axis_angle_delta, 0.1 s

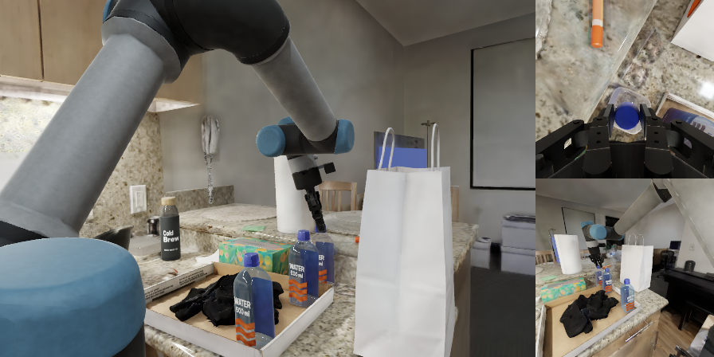R 701 175 180, 13 -23 -97, -86 -50 0, 29. Camera -86 -268 366, 78 62 -6, 62 -78 -3

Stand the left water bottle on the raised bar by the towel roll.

position: -0.1 0.1 1.1; rotation: 0.54 0.84 0.02 0.1; gripper: 0.0
